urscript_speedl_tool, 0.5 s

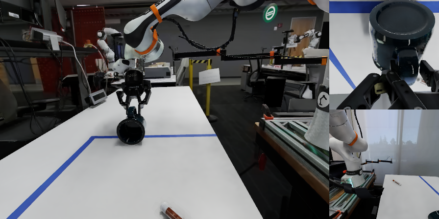R -128 197 650, 1 79 -61, 100 -4 -3, 42. Camera 310, -1 28 96, 100 4 0

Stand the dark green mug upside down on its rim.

speedl(in_tool([0.002, 0.000, 0.001, 0.00, -0.09, 0.00]), a=5)
rq_move(147)
